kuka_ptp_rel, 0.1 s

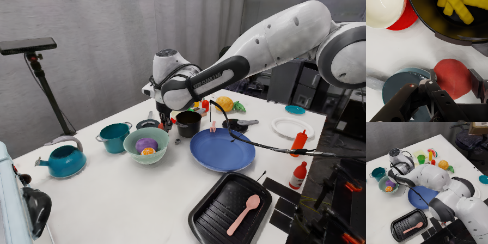R joints 9 62 1 -57 -11 132 -43, 823 120 47, 22 -10 -97, -84 49 -24, 46. Camera 317 569 496, 56 -63 -53, -76 -65 -2

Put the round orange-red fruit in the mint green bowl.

PTP_REL {A1 0.03, A2 0.01, A3 -0.03, A4 0.10, A5 -0.04, A6 -0.17, A7 0.07}
GRIP(5.5)
